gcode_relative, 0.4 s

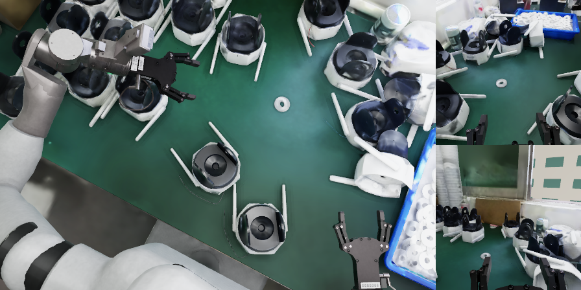R 308 -227 203, 88 48 4, 48 -88 1, 70. L 413 216 198, 33 -85 -42, -93 -36 -1, 70. Camera 163 23 965, 19 10 -98, 46 -89 0

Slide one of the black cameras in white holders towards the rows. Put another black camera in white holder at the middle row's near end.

T1 G91 G1 X-47.9 Y30.4 Z-16.5 A0.5 B-0.7 C2.3 S70.2
T2 G91 G1 X-20.8 Y-33.9 Z-11.9 A1.9 B0.5 C-15.8 S70.2
